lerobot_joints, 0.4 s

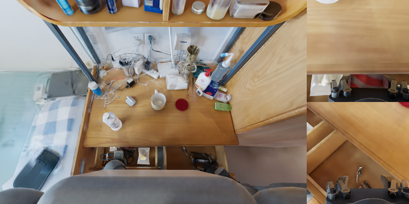R joints -39 2 -85 132 39 -3 41, 122 -244 29, 43 23 -87, 65 -75 13, 69. L joints 87 -54 13 -104 -48 15 -45, 196 152 -113, 50 -2 -87, 0 -100 2, 67. Camera 113 -7 834, 38 0 -93, 1 -100 0
{"right_j1.pos": -39.1, "right_j2.pos": 1.8, "right_j3.pos": -85.4, "right_j4.pos": 132.4, "right_j5.pos": 39.0, "right_j6.pos": -2.8, "right_j7.pos": 41.1, "right_grip.pos": 78, "left_j1.pos": 87.1, "left_j2.pos": -53.9, "left_j3.pos": 13.3, "left_j4.pos": -104.2, "left_j5.pos": -47.9, "left_j6.pos": 14.7, "left_j7.pos": -45.1, "left_grip.pos": 75}

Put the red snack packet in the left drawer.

{"right_j1.pos": -39.1, "right_j2.pos": 1.8, "right_j3.pos": -85.4, "right_j4.pos": 132.4, "right_j5.pos": 39.0, "right_j6.pos": -2.8, "right_j7.pos": 41.1, "right_grip.pos": 79, "left_j1.pos": 83.5, "left_j2.pos": -57.8, "left_j3.pos": 15.3, "left_j4.pos": -95.0, "left_j5.pos": -42.8, "left_j6.pos": 8.7, "left_j7.pos": -42.3, "left_grip.pos": 70}
